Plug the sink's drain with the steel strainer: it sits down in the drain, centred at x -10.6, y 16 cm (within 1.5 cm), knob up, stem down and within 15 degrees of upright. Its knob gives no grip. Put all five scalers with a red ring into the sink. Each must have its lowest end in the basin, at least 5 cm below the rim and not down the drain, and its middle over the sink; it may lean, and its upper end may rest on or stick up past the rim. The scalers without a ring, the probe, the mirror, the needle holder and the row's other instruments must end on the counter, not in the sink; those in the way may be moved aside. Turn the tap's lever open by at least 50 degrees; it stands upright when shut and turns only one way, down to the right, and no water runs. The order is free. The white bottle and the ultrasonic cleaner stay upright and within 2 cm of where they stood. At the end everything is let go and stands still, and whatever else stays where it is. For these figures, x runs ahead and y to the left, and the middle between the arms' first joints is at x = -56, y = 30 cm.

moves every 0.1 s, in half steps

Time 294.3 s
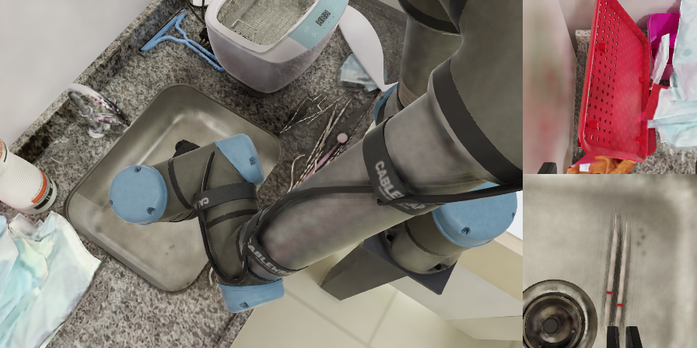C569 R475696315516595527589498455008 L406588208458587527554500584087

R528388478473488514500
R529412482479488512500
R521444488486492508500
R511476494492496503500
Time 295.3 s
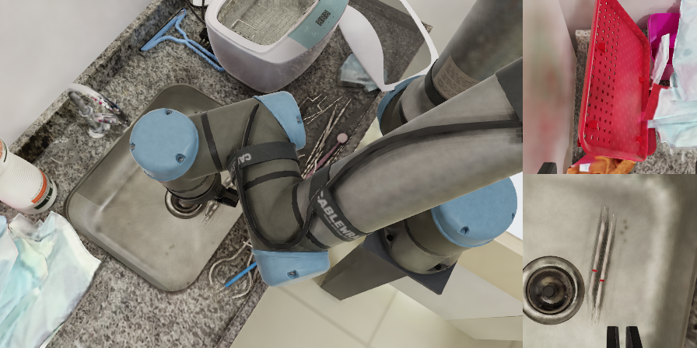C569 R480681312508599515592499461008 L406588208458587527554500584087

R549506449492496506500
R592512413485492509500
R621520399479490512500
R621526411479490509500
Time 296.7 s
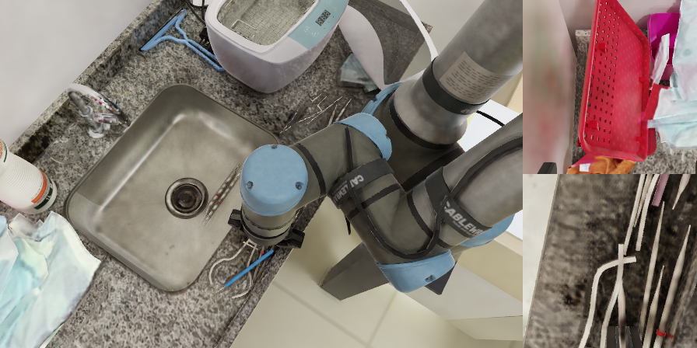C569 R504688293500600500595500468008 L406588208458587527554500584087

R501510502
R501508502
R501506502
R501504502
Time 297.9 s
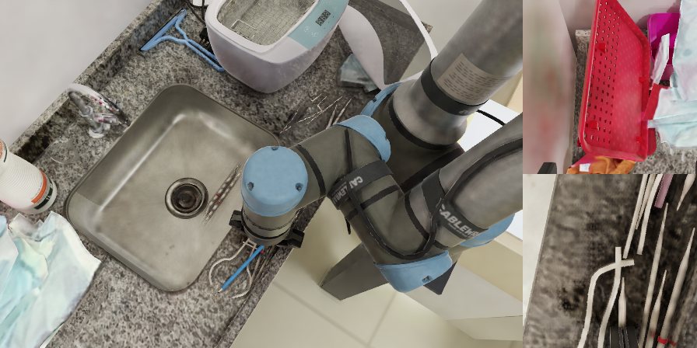C569 R504690293500600500595500469003 L406588208458587527554500584087

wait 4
R501496502506500498497
R501492504510500497497
R503490513510500497497
R504494522
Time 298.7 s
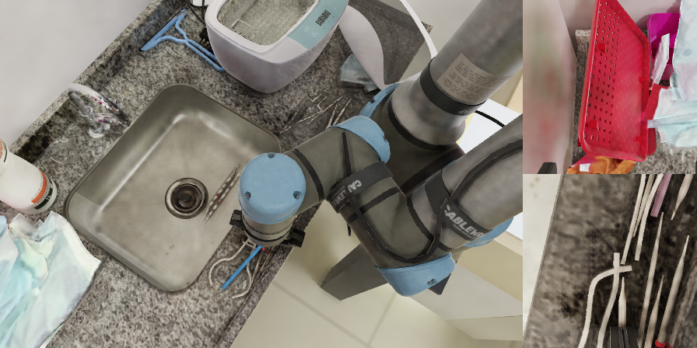C569 R505689295502600505595500469003 L406588208458587527554500584087

R506496528503500500497
R507498532
R506498521
R506498521504500499497
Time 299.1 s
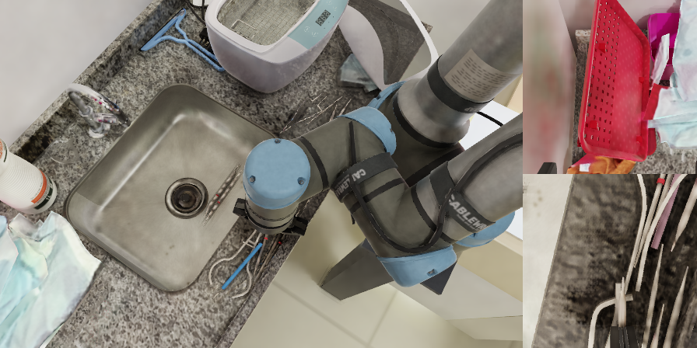C569 R506688299502600506595500469003 L406588208458587527554500584087

R507498522
R505498519
R503498520
R505498519
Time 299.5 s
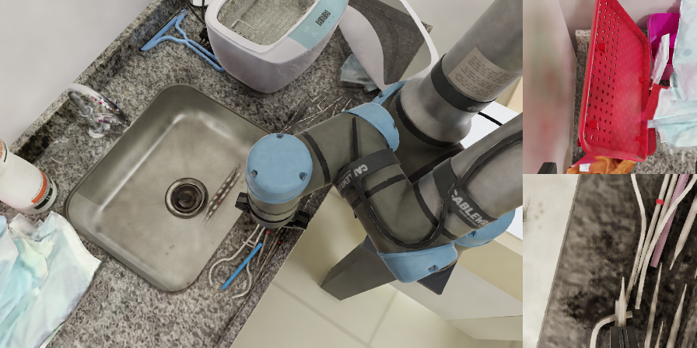C569 R507688303502600507595500469003 L406588208458587527554500584087

R504498522
R505500519
R505500519
R505500519502500499497
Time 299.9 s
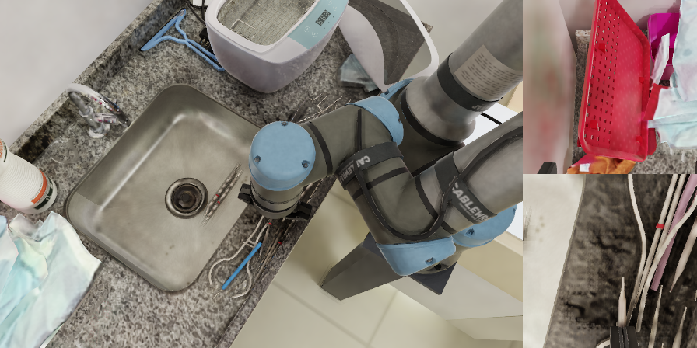C569 R508688306502600508595500469003 L406588208458587527554500584087

R503500513
R503498513
R501496512
R503496513498500501497
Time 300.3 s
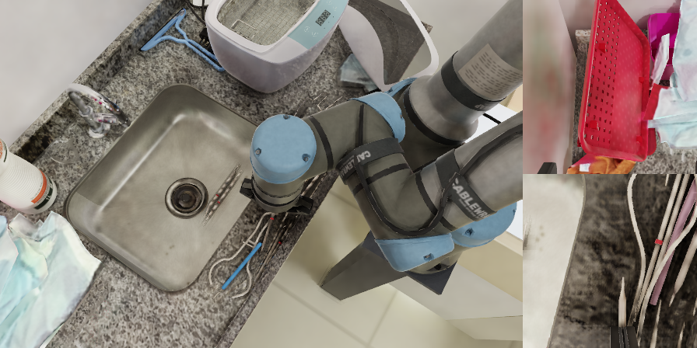C569 R509688309503600508595500469003 L406588208458587527554500584087

R500496510
R501496507
R501488504494500502497
R502480506491500505497
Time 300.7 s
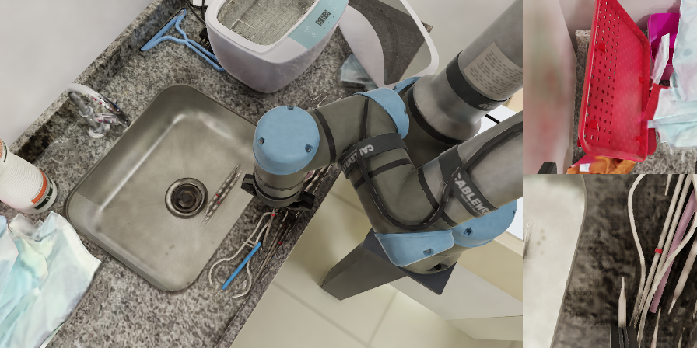C569 R509686310502600506595500469003 L406588208458587527554500584087

R501476504488500504497
R498476501490500503497
R497486500494500502497
R497492500
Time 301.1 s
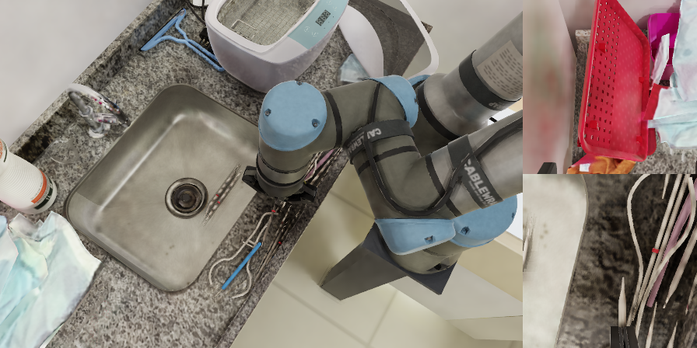C569 R510683311500600500595500469003 L406588208458587527554500584087

hold
hold
hold
R484496495500504500497
R446486486500514500497
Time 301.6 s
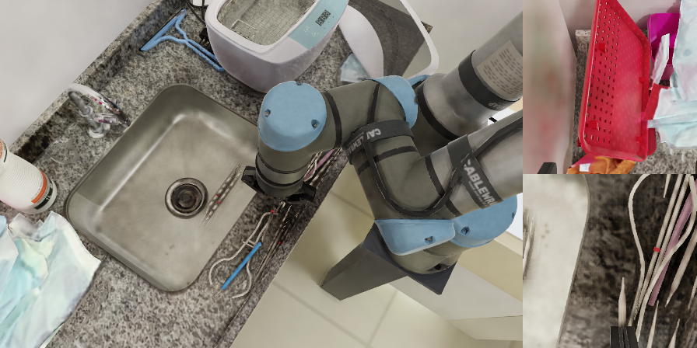C569 R508682310500600500594500467003 L406588208458587527554500584087

R395478472500526500497
R355480463500534500497
R343494460500536500497
R359506465500532500497
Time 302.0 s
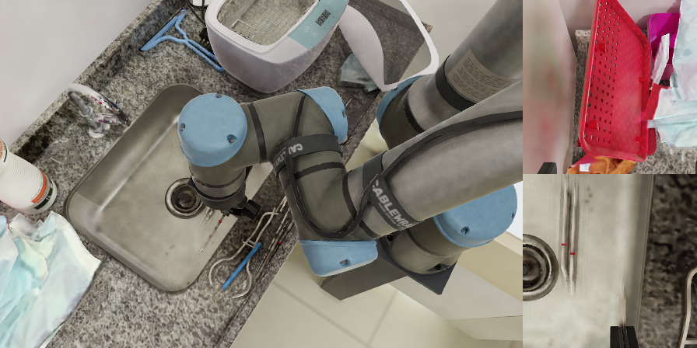C569 R483680303500600500586500449003 L406588208458587527554500584087

R403510476500524500497
R455508491500512500497
R487504500
hold
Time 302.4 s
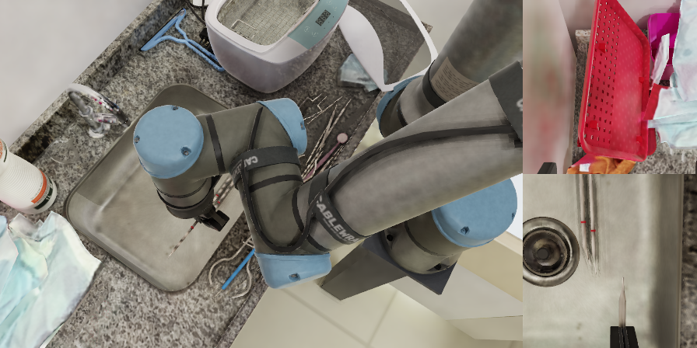C569 R474681301500600500582500442003 L406588208458587527554500584087

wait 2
R493514501
R477554503
R461606505
R459650509
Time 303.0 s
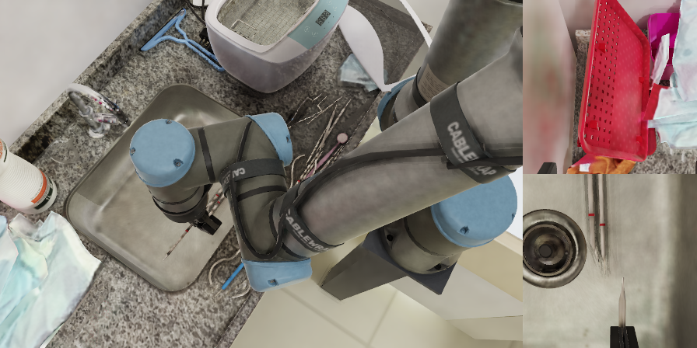C569 R469693302499600500582500442003 L406588208458587527554500584087

R470664513
R487648515
R498602514
R503548508
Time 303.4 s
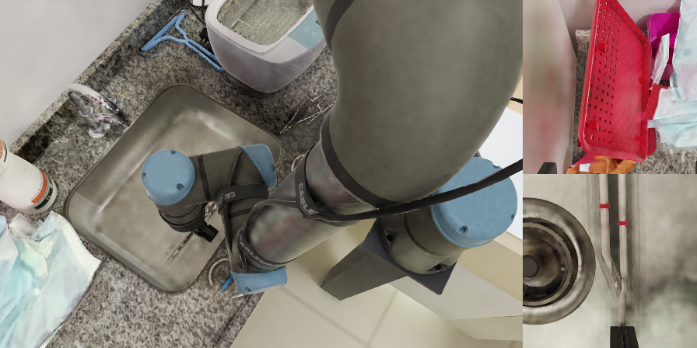C569 R467716304500600500582500442003 L406588208458587527554500584087

R502514503
hold
hold
hold
R500498500500500500514
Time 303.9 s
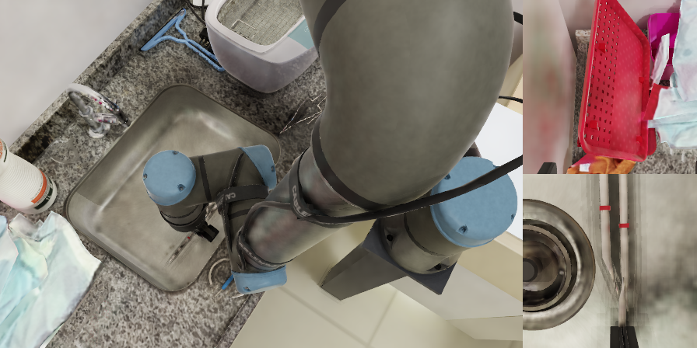C569 R467717304500600500582500442003 L406588208458587527554500584087

hold
hold
R500498500500500500494
R500498500500500500491
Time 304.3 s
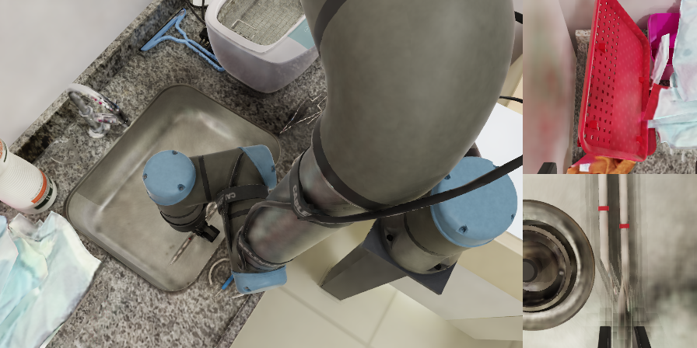C569 R467717304500600500582500442013 L406588208458587527554500584087

R500498500500500500491
hold
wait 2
R502490503
R511462511
